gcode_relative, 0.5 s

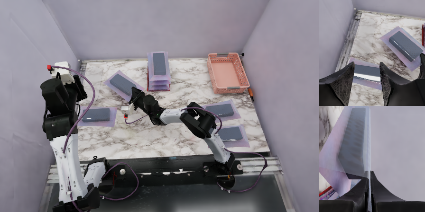R 420 162 140, 67 74 -6, 3 5 100, 2. L 285 363 370, 94 18 -30, 18 -98 0, 41. Camera -148 45 959, 49 -3 -87, -4 -100 1

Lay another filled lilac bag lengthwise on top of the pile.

T1 G91 G1 X0.6 Y1.2 Z66.5 A0.6 B-0.6 C-0.2 S0.0
T2 G91 G1 X0.0 Y0.0 Z0.0 A0.0 B0.0 C0.0 S42.6
